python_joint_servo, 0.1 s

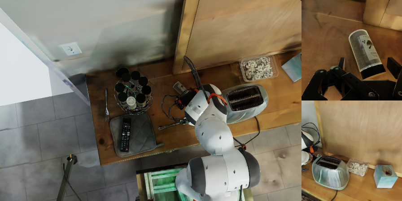R joints -26 -2 23 -155 131 157 32, 465 -8 25, 67 25 -70, 34 -94 0, 82. Camera 121 218 1448, 22 -3 -97, -13 -99 0
arm.servo_j([-0.458, -0.030, 0.410, -2.706, 2.285, 2.742, 0.551])
arm.gripper.move(0.082)

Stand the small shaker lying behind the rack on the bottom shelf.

arm.servo_j([-0.462, 0.010, 0.408, -2.675, 2.334, 2.751, 0.502])
arm.gripper.move(0.042)
